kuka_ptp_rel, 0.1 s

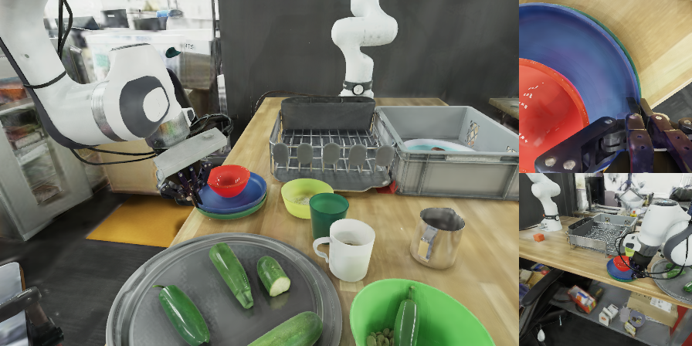R joints 22 34 -2 -129 -21 174 -47, 531 201 38, 20 -1 -98, -98 5 -20, 5. Camera 291 -353 408, 54 70 -46, 77 -63 -5

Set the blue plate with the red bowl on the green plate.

PTP_REL {A1 0.06, A2 -0.18, A3 0.04, A4 -0.24, A5 0.09, A6 -0.14, A7 0.21}
GRIP(2.0)
